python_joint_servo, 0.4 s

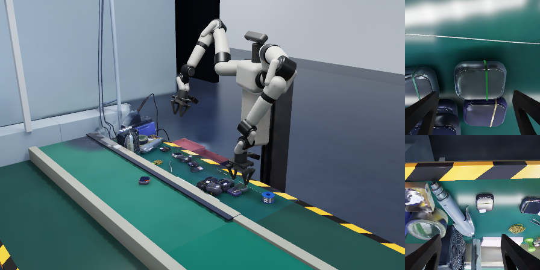R joints -5 138 -19 -148 -80 -19 1, 305 -312 182, 29 10 -95, -35 94 -1, 56. L joints -80 69 -122 -103 -49 -17 -26, 207 313 46, 0 1 -100, -37 93 1, 72. Camera 900 1768 842, -31 -89 -34, -94 33 0
right.servo_j([-0.095, 2.416, -0.330, -2.591, -1.404, -0.335, 0.024])
right.gripper.move(0.056)
left.servo_j([-1.401, 1.210, -2.130, -1.795, -0.861, -0.296, -0.452])
left.gripper.move(0.072)

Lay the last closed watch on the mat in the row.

right.gripper.move(0.057)
left.servo_j([-1.334, 1.278, -2.048, -1.811, -0.914, -0.327, -0.459])
